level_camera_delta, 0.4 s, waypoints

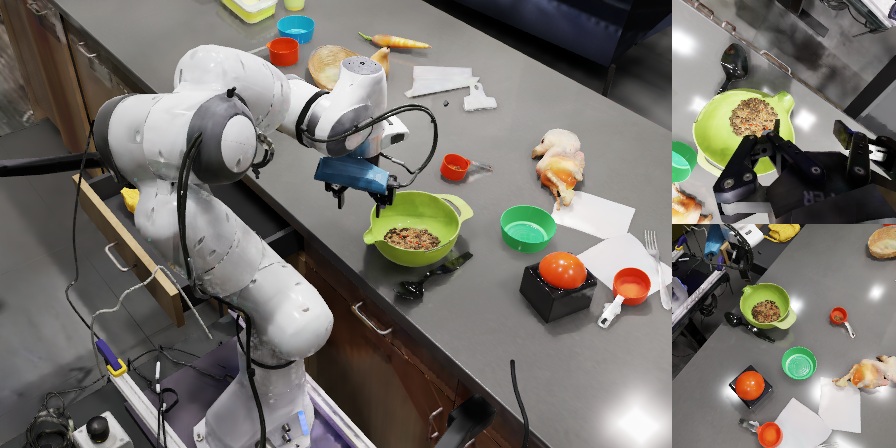R 48 1002 1133, 1 100 5, -95 0 33, 76. Camera 1138, 0 68 74, 100 0 0

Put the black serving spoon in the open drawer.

R598528377502537498499
